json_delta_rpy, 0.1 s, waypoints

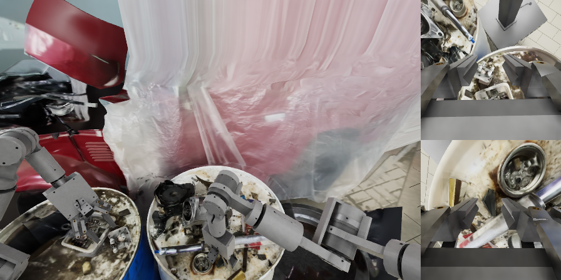R 435 -27 36, 9 -7 -99, 61 79 0, 41. L 448 345 189, -13 -33 -93, -82 57 -9, 44. Base. Camera 102 2 786, 82 1 -58, 1 -100 -1

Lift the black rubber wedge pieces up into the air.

{"right": {"position": {"x": -2.0, "y": 0.0, "z": -12.0}, "rotation": {"roll": 0.0, "pitch": -0.1, "yaw": -0.1}, "grip": 0.54}, "left": {"position": {"x": -0.4, "y": 0.2, "z": 0.1}, "rotation": {"roll": 0.3, "pitch": 0.2, "yaw": 0.0}, "grip": 0.58}, "base": {"forward": 0.0, "left": 0.0, "turn_left": 0.1}}
